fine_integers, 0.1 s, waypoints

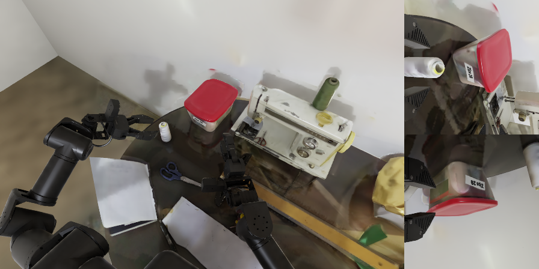R 572 149 128, 76 63 -16, 22 -3 97, 40. L 484 433 117, 69 -49 -53, -57 -82 0, 61. Camera 123 -20 899, 46 28 -84, 50 -86 -1
57156,14878,12849,10474,18148,16760,4009,48429,43287,11692,24036,-7568,13306,6101

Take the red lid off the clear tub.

57534,15896,12857,10181,18286,16678,4017,47894,43831,12509,24048,-7695,13300,6214
